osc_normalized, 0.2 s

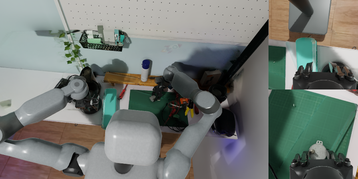R 555 -162 22, -9 25 -96, 94 34 0, 49. L 311 231 220, 9 -5 -99, -11 99 -6, 47. Camera -114 -40 1119, 56 3 -83, 9 -100 2

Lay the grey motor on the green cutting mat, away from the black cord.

[0.001, -0.001, -0.022, 0.000, 0.000, 0.000, 0.86, 0.000, 0.000, 0.000, 0.000, 0.000, 0.000, -0.05]
